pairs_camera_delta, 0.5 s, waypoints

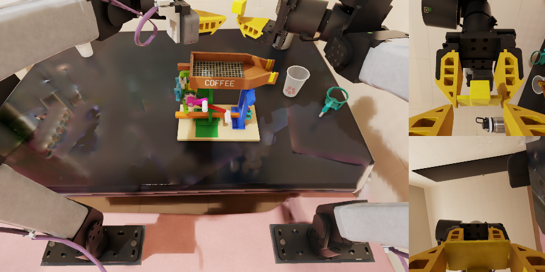R 76 -241 398, -90 -37 25, -7 67 74, 47. L 29 -227 378, 100 1 10, -8 67 74, 37. Camera 547, 0 -57 -82

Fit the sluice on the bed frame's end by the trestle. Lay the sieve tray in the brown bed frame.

R: position x=+0 y=+0 z=+0 rotation rx=-0.1 ry=+0.0 rz=+0.0 grip=-46 | L: position x=+24 y=+0 z=+2 rotation rx=+0.9 ry=-0.3 rz=-0.3 grip=+1
